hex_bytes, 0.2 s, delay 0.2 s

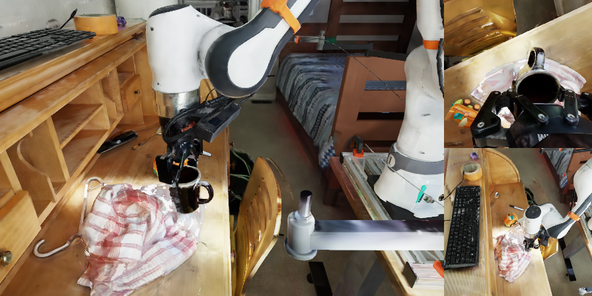R -82 369 509, 1 100 0, -41 0 -91, 72. Camera 532, 0 48 87, 100 0 0

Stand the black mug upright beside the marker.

7787338047FA80D7D3A32
